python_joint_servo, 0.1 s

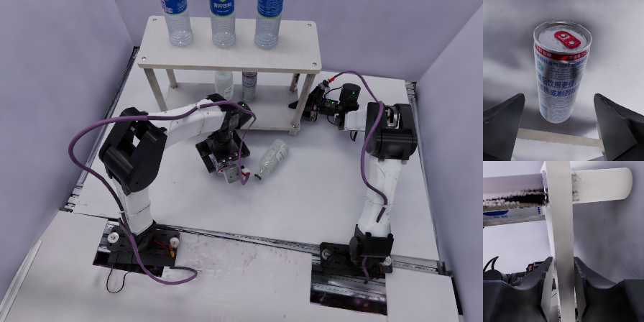R joints 2 139 80 34 -67 67, 486 -122 54, 33 93 -16, -4 -16 -99, 20. L joints -40 107 77 -62 1 109, 287 120 53, -4 3 -100, -54 84 4, 77. Camera -138 25 828, 46 2 -89, 8 -100 2
right.servo_j([0.031, 2.432, 1.404, 0.592, -1.173, 1.162])
right.gripper.move(0.020)
left.servo_j([-0.692, 1.873, 1.346, -1.089, 0.011, 1.901])
left.gripper.move(0.077)

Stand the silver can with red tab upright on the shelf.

right.servo_j([0.031, 2.432, 1.400, 0.565, -1.158, 1.159])
right.gripper.move(0.000)
left.servo_j([-0.685, 1.851, 1.277, -1.007, 0.010, 1.969])
left.gripper.move(0.076)
